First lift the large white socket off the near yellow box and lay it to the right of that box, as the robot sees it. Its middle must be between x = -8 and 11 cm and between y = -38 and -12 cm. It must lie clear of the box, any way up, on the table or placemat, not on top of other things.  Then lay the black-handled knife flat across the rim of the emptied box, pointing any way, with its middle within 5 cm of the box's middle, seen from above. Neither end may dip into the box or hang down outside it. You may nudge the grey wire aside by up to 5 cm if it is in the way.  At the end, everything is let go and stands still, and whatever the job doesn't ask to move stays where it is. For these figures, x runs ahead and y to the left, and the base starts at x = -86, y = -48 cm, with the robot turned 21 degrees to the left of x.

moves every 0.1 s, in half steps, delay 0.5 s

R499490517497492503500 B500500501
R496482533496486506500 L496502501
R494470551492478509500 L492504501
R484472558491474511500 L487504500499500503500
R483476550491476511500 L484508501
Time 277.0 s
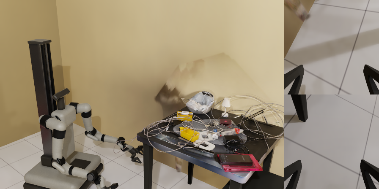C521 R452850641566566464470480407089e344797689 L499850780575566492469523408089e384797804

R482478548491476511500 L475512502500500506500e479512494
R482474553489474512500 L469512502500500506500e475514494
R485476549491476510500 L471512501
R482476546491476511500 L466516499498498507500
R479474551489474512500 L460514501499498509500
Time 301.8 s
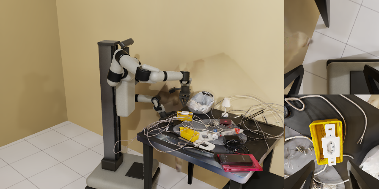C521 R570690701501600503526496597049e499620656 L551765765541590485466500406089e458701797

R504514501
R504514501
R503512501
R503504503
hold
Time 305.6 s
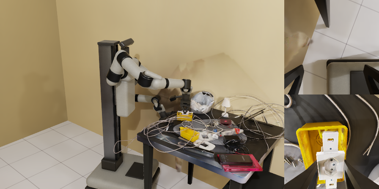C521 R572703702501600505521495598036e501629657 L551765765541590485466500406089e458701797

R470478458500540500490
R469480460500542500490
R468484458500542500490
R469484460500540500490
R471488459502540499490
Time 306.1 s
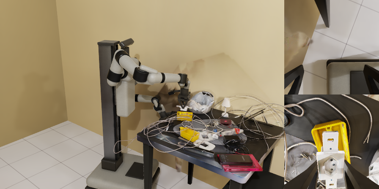C521 R568693697502600504541495591036e494620652 L551765765541590485466500406089e458701797

R471490461502540499490
R471494461501540502490
R473494461501540502490
R475498460502540499490
R475502458502540499490
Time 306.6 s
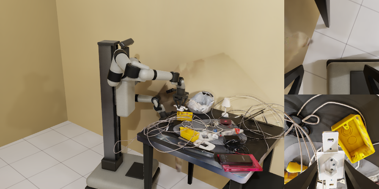C521 R561689689503600503567496574036e483613647 L551765765541590485466500406089e458701797

R475506458500540500490
R477506459500540500490
R479510459502540499490e473502490
R480516456502540499490e476506492
R482526460503534501490
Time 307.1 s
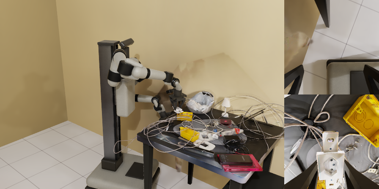C521 R555689679504600502590495544036e473609645 L551765765541590485466500406089e458701797

R484526467501524502490
R489522474501518502490
R492518477503516501490
R494512483503510501490
R495510487
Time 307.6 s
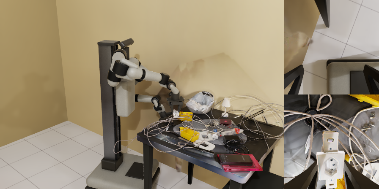C521 R551692668506600500599494511036e467609644 L551765765541590485466500406089e458701797

R496510489500504500490
R497512486
R498512488
R497514486
R498512488500502500490
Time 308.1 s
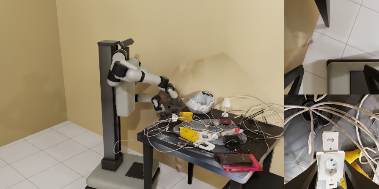C521 R549696663505600500600495500036e466610643 L551765765541590485466500406089e458701797

R497508492
R499504496
hold
hold
hold
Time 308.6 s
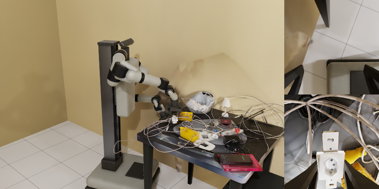C521 R549698661505600500600495498036e466611643 L551765765541590485466500406089e458701797

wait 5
R500516500
R498532501
R496530501
R502524512
R508518512
R508516512
R505512509
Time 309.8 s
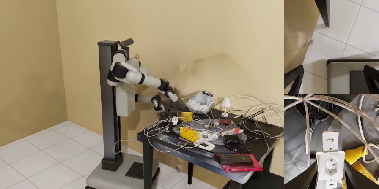C521 R549700660506600500600494497036e466612642 L551765765541590485466500406089e458701797

R504510505
R503512503
R504514505
R503514508
R502508506
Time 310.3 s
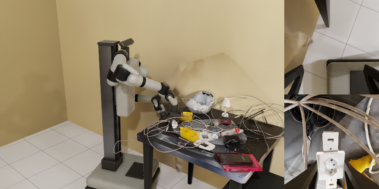C521 R549707661505600500600495497036e469615642 L551765765541590485466500406089e458701797

R501504502
hold
hold
hold
hold
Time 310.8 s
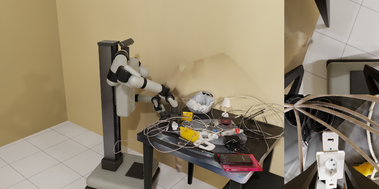C521 R550710662505600501600495497036e470617642 L551765765541590485466500406089e458701797

R501500502500502500514
R501500502500502500509
R501500502501500502507
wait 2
R499496503
R500482500
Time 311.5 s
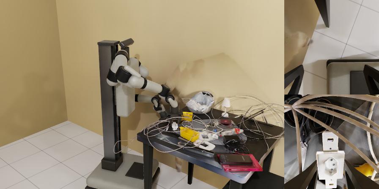C521 R550711662505600500600495497042e471618642 L551765765541590485466500406089e458701797

R501468496500496500500
R507458483497486497500
R510454469497478497500
R511466458494472496500
R509478452494470496500
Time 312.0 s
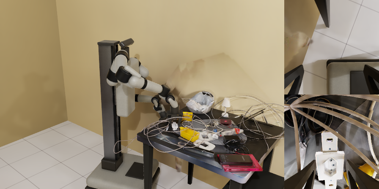C521 R550711662505600500600495496045e471617642 L551765765541590485466500406089e458701797

R502488457494466496500
R499492460494466496500
R497494461495466493487
R496498463495466493487
R492500458496466495493
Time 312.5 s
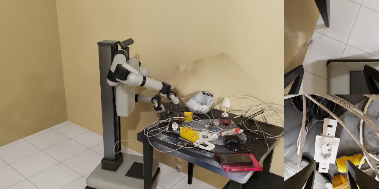C521 R552704659507600500599493516045e468614642 L551765765541590485466500406089e458701797

R491500457498464494500
R488502455498474494500
R486504460499484496500
R487504469499488498500
R491500474499492496500
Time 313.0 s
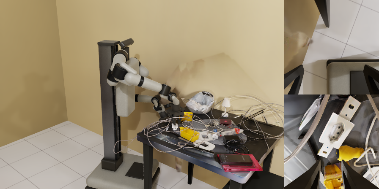C521 R552703651511599500587491548031e466614642 L551765765541590485466500406089e458701797

R493498479499496498500
R494504483
R499508485
R498512488497500499500
R499512490
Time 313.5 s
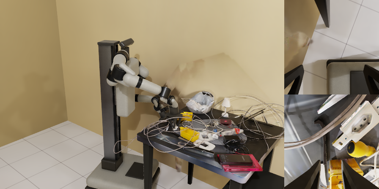C521 R549704644514599501576488564031e465614641 L551765765541590485466500406089e458701797

R499508492
R498502494
hold
R501498497
R503496497
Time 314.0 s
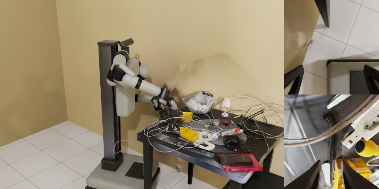C521 R548706641514599501575489565031e464615641 L551765765541590485466500406089e458701797

R502496495
R501498497
R506512498499498498500
R508522499499496496500
R507528502499496498500
R506522504501496497500
R507516502
R504514501
R507514502
